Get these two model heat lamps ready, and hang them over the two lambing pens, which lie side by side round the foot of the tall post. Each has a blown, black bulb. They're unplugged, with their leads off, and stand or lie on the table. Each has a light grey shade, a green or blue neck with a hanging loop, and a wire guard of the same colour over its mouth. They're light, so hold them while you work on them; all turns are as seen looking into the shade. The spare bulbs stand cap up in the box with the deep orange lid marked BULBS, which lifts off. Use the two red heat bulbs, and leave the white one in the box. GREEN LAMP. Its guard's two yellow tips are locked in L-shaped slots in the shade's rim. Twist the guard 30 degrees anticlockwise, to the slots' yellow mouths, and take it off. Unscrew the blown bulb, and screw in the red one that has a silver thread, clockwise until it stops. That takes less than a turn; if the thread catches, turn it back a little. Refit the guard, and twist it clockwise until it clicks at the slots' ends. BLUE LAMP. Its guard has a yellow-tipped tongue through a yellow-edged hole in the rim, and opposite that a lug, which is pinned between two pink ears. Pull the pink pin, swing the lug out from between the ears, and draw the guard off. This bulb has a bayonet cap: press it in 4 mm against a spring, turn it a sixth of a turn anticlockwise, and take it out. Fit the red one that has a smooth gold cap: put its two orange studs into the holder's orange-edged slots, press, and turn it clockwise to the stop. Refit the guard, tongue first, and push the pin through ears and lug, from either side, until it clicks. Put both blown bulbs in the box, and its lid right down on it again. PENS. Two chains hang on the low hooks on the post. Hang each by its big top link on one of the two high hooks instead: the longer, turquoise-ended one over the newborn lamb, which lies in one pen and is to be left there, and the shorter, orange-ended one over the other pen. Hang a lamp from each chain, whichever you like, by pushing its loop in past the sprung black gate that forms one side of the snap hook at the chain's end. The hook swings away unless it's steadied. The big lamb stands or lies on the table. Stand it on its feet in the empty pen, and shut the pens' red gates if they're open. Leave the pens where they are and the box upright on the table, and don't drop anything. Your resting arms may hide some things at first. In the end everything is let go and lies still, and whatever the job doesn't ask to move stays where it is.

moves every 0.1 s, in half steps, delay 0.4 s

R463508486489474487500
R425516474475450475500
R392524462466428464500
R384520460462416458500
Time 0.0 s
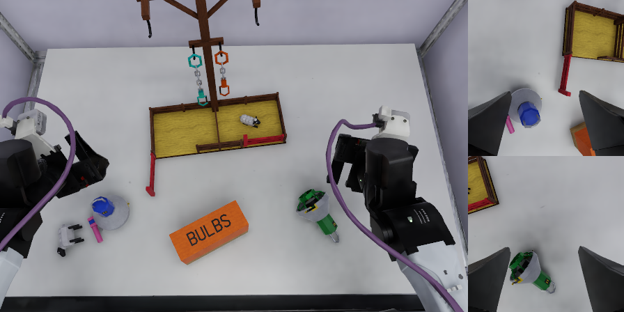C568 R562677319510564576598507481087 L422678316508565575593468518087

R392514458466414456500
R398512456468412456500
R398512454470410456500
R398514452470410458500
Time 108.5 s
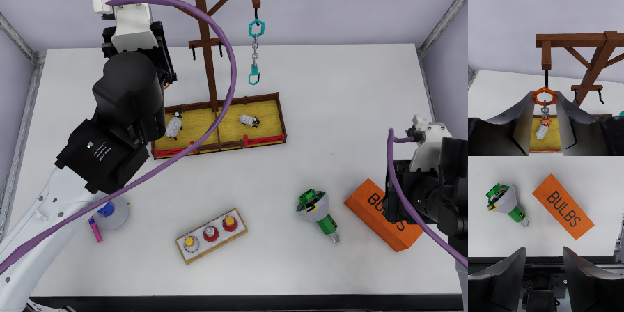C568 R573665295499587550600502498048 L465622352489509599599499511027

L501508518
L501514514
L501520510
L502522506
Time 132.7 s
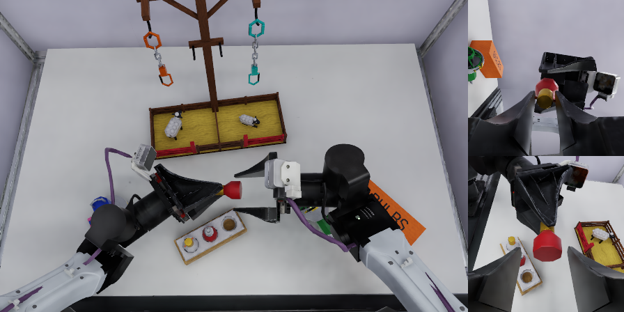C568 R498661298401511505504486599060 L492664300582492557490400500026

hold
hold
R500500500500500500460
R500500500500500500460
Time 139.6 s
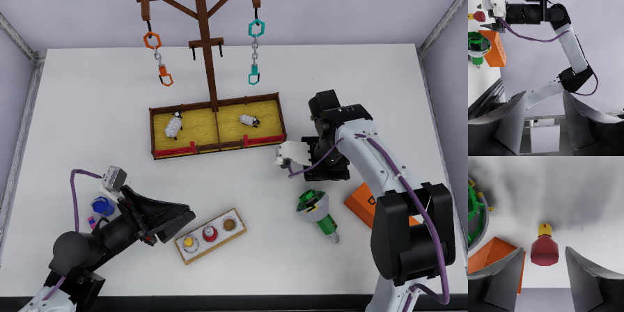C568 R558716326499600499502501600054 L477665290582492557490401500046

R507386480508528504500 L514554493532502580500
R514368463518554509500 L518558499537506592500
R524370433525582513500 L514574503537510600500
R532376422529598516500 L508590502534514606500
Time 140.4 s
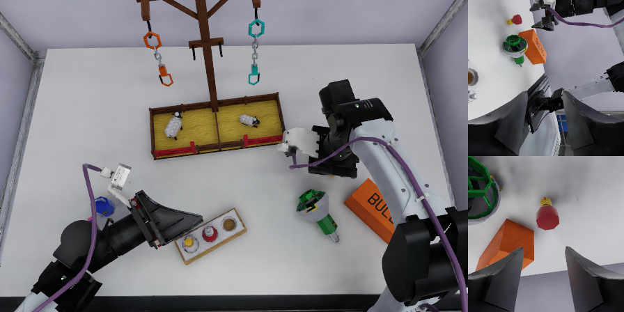C568 R560699323497600509523492597054 L481672287583515554531407478046

R524410419528610538500 L492568498539544598500
R522412421530610540500 L492560500539548594500
R520414419530606544500 L492556502539552592500
R518416419530604546500 L490552501537556590500
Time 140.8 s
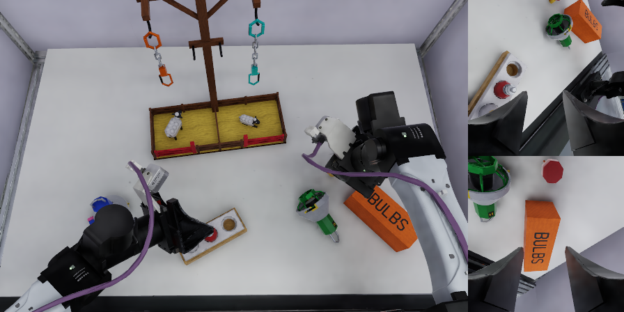C568 R566685311496597525568484572054 L483683286576544548564436457046

R507442444520576537500 L486536503527540566500
R498470468511546527500 L484518507518524541500
R488492491503522516500 L484504507511510521500
R490498501501510510500 L494494508505504510500
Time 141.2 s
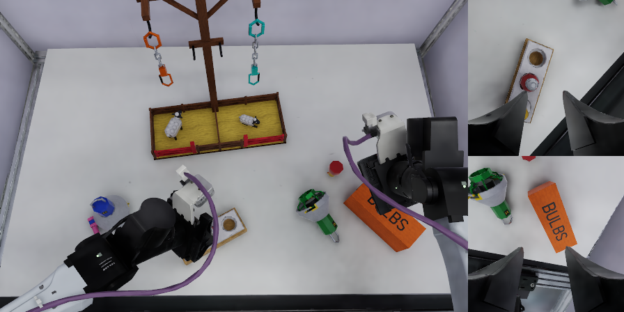C568 R572670300499590543596489525054 L484692285563567540569476431046

R490498503502506508500 L498490508504500504500
R494498504502504506500 L500490508
R496498504 L504490506
R496498504 L504494504
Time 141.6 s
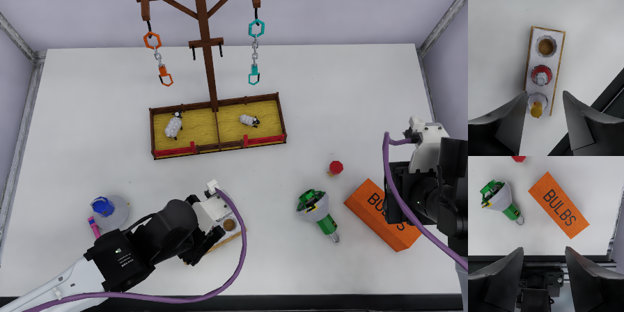C568 R574665294501587549600499501054 L482697284553576537561497421046

R498498504 L504498502
R500498504
R502498504
R502496504
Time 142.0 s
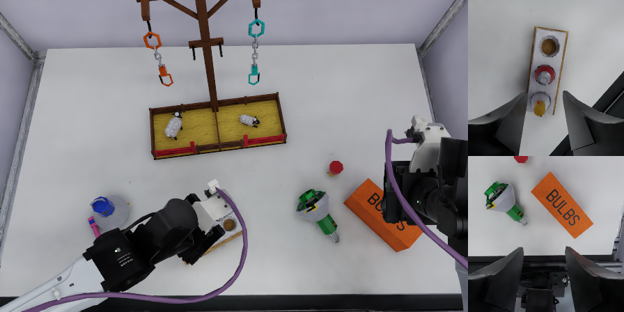C568 R574665294500587549600501498054 L482695285552576539561499421046

R500496502
R500496502
R502496502
R502496502
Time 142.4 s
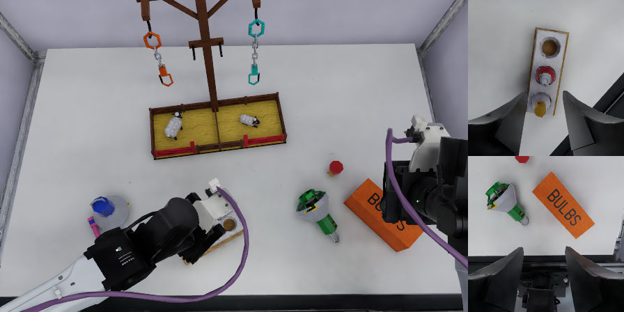C568 R573665295499587549600502498054 L482696285552576539561499421046

R502496502
R500496502
R502496502
R502496502
R502496502
R500496502
R500496502
R500496502
R502496502
R502496502 L504516506
R500496502 L507530510
L509542513
L506538508
L500538504
L498534504
L498534504
L496538504
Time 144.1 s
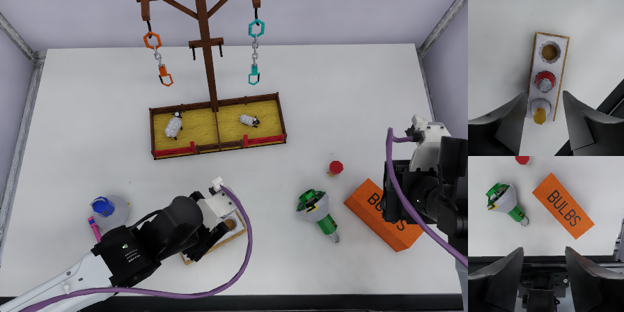C568 R573665295499587549600502498054 L484698287552576539561499421046

L496536504
L496536504
L496534504
L494530502
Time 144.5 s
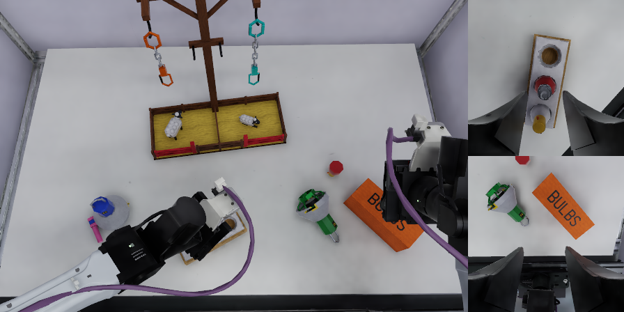C568 R573665295499587549600502498054 L485701287552576539561499421046

L490524499
L488520499
L488518497
L488518497
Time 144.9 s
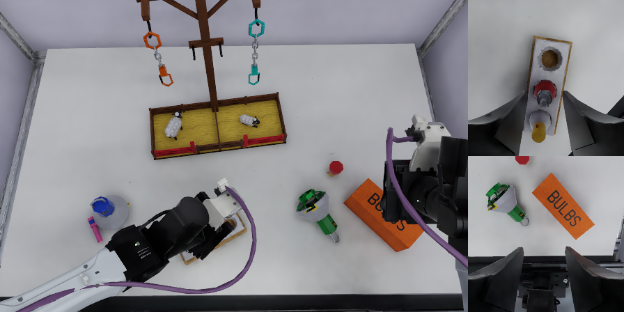C568 R573665295499587549600502498054 L486704288552576539561499421046

L486518495
L488516497
L494508500
L500502500
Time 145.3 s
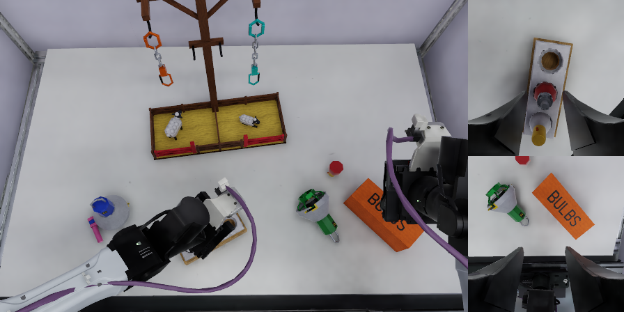C568 R573665295499587549600502498054 L486704289553575539561499421046

hold
hold
hold
hold
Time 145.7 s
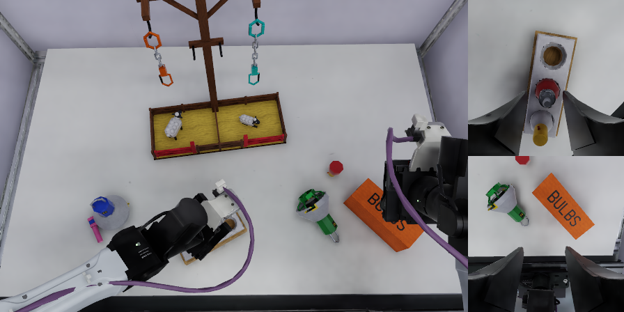C568 R573665295499587549600502498054 L484707288551576539562499421046

L500500498500500500460
L500500498500500500460
L500500498498500500467
L500500498500500500481
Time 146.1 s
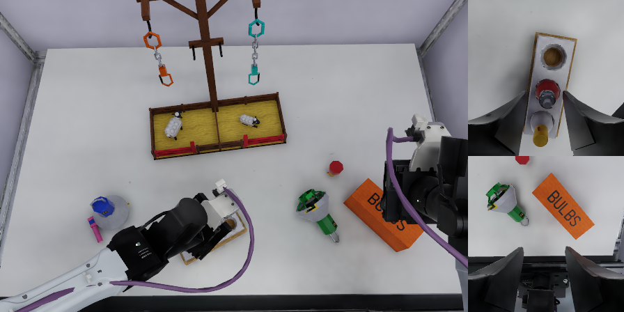C568 R573665295499587549600502498054 L484706288552576539562499421046

L498500500500498500480
L498500500500498500480
hold
hold
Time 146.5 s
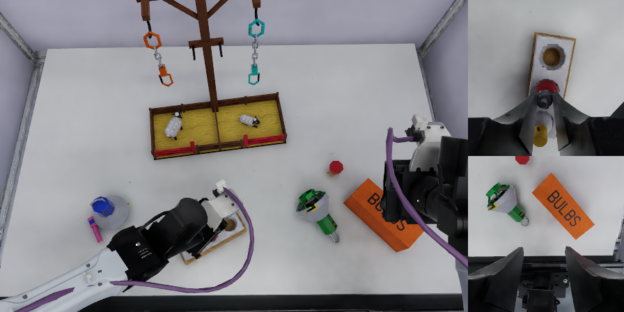C568 R573665295499587549600502498054 L484707288552576539561499421020

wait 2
R464502506515480515500 L500468498
R425502512530460530500 L500436498
R393506516542442540500 L504412504491486479490
R377508517546432547500 L511392517486470457490
R370506525546426547508 L519400523477456435490
R368506531548422547508 L525414527470448422490
R366502529550418545508 L533424528465448414490
R366498525552416545500 L537432526461450408490
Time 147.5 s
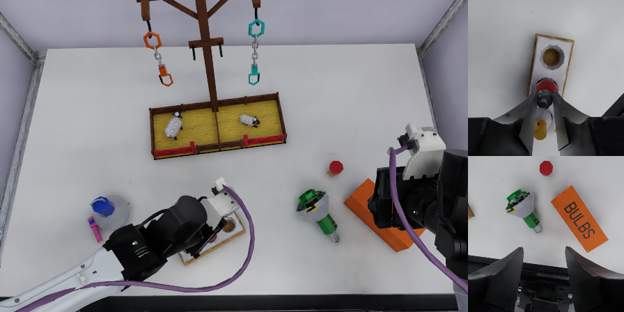C568 R565664295482578560598512514054 L484702288552576539563496423020

R369492521554416543500 L541424528461456402490
R371488517556414541500 L544410532464458396490
R373488515556414539500 L544398534464464392490
R375490513554412537500 L544390536464470388490
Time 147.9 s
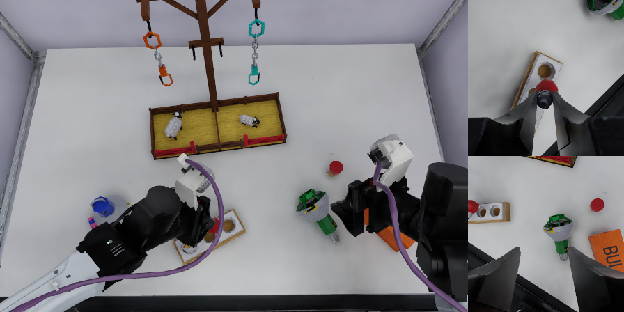C568 R548666298447558562584525549062 L485693292563564545575465444020

R379494509554412535500 L544384538464476386490
R382494504554412533500 L542388538462482386490
R418494496543436524500 L540390536462490388490
R455494488529460518500 L534386536462496386490
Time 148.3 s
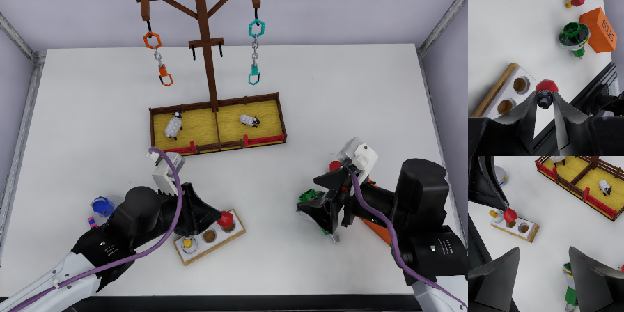C568 R530666301417532546554522581063 L489689295574545551563427473020

R485492481518480509500 L525394525479500413490
R493502482508486506500 L513406515493502440490
R495512482498490502500 L504418502504504462490
R497516482496492502500 L500436500507502476490
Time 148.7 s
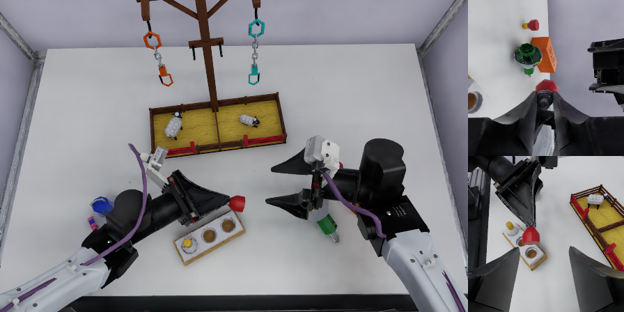C568 R515666303403514519521510597063 L493683300581523554530405496020

R499520486492496500500 L498456502507502484490
R499516490492498500500 L498466502507502490490
R498508496 L498470502506502492490
R498504498 L500478502506500496490
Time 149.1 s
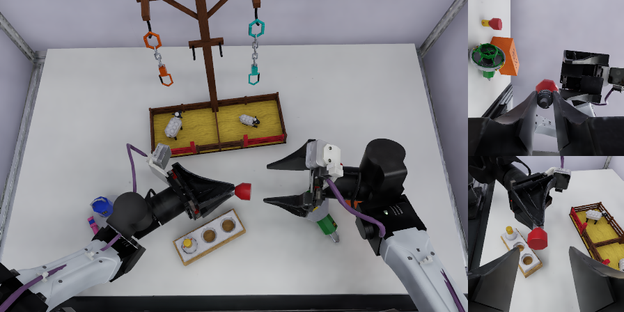C568 R513662302401508513513500599063 L497674303584503555498400509020

R498504498 L502482502506500496490
R498504498 L502486502
L502488502
L502492502
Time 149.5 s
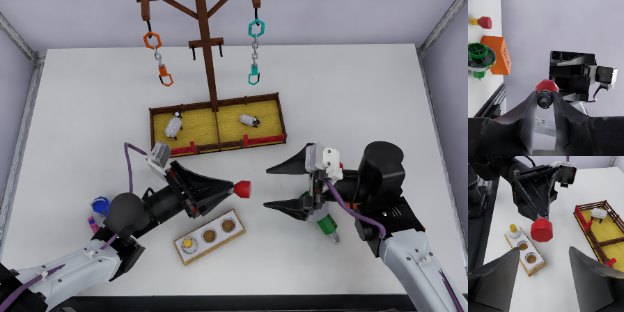C568 R513664301401508511511502599063 L496671303584499554493401509020

L502494502
L502494502
L502496502
hold
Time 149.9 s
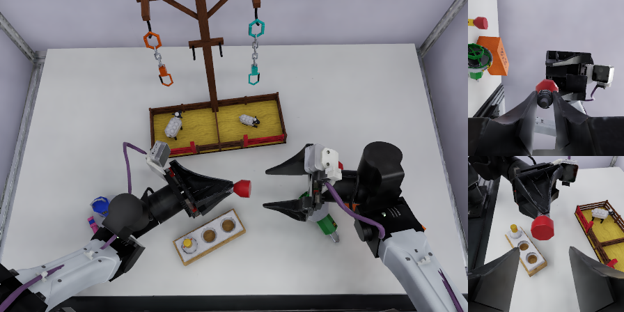C568 R513664301401508511511502599063 L496670303584497554492401507020

hold
hold
hold
R490506501506502498500
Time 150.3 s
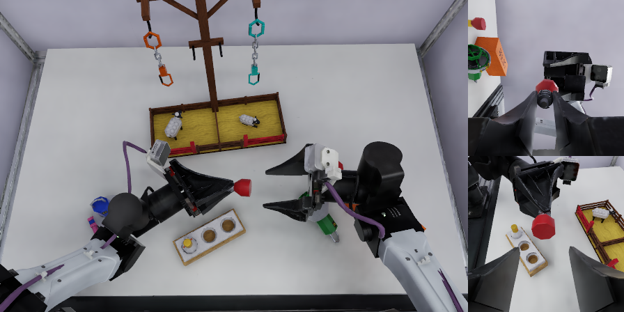C568 R513664301401508511511503599063 L496669303584496554491401506020

R478510503514504497500
R468512502520504495500
R468504508526504495500
R479494515526506497500
R491490518524506499500
R499490516520504499500
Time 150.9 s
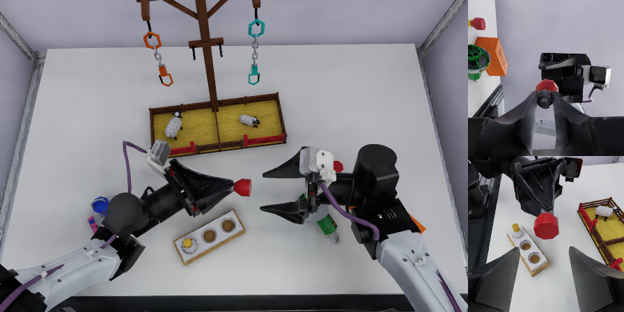C568 R510667299401510510511504599063 L497669303584496554491401506020

R499488512518502501500
R499488510516502501500
R493488510514500501500
R485490509512500501500
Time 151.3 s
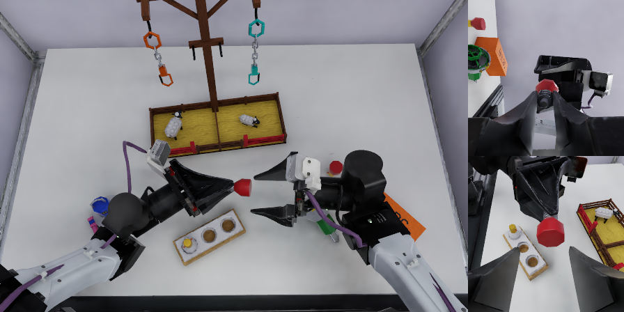C568 R507668299401511512512499599063 L497669303584496554491401506020

R488492507510500501500
R486494507506500500500
R485496511
R485498509
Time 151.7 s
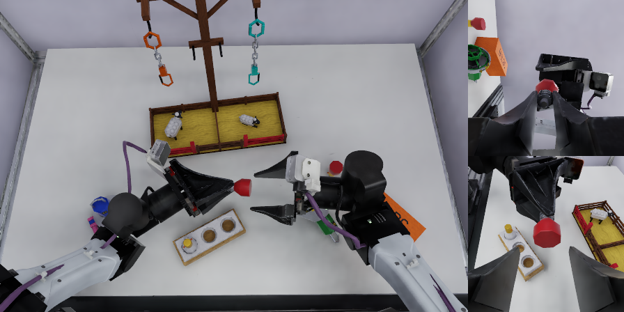C568 R507668300401511513513495599063 L497669303584496554491401506020

R483498511
R483496513
R485494513
R491492512
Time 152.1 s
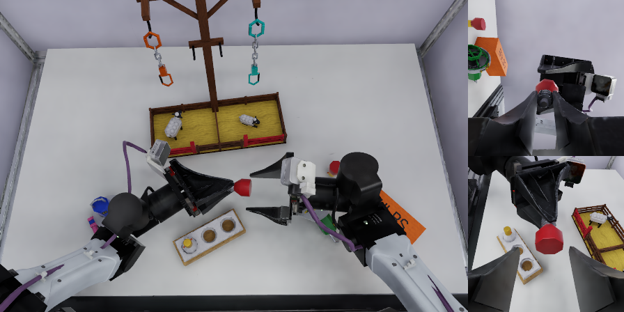C568 R504668300401511513512493599063 L497669303584496554492401506020

R495488512
R497488510
R497488510
R497488510
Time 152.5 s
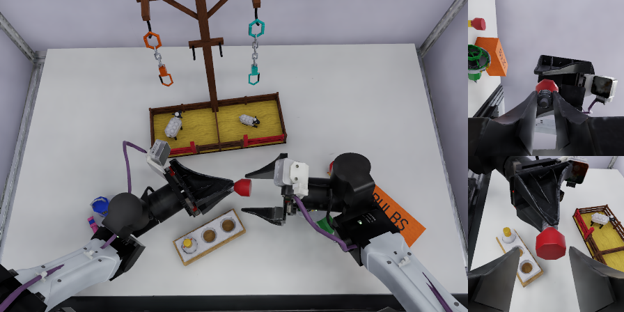C568 R502669300401511513512493599063 L497669303584496554492401506020

R497488510
R498488508
R498490506
R500494502
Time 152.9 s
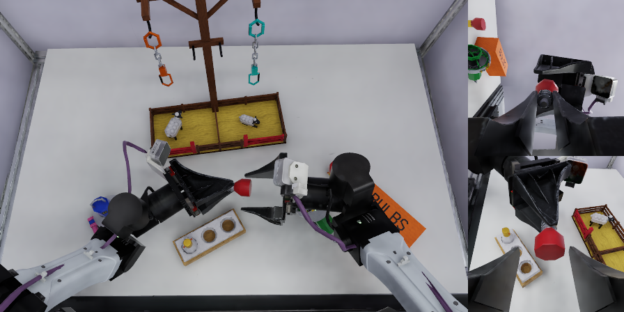C568 R502669300402511513512492599063 L497669303584496554492401506020

hold
hold
hold
R504496502
